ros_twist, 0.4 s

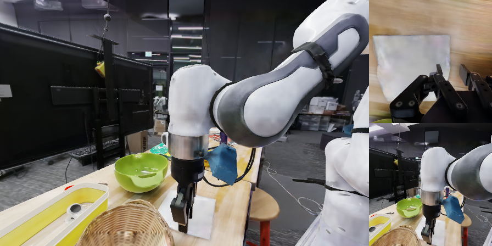R 407 -227 43, 0 1 -100, 81 59 0, 38. Camera 604 17 335, -59 -78 -18, -80 60 3

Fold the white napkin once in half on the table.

twist: {linear: {x: 0.000, y: 0.005, z: -0.025}, angular: {x: 0.00, y: 0.00, z: 0.00}}
gripper: {position: 0.038}
